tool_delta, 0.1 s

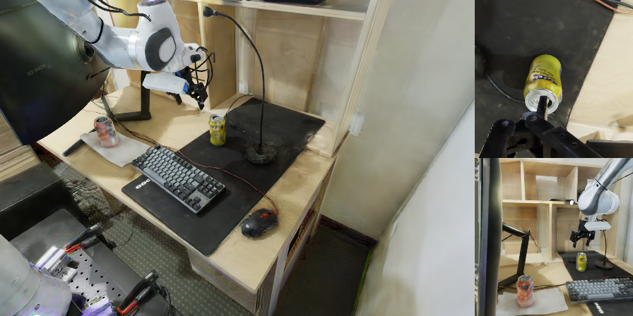R -167 434 792, 12 96 24, -92 2 40, 89. Camera 627, 0 65 76, 100 1 0

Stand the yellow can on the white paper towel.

R478470515499500506501
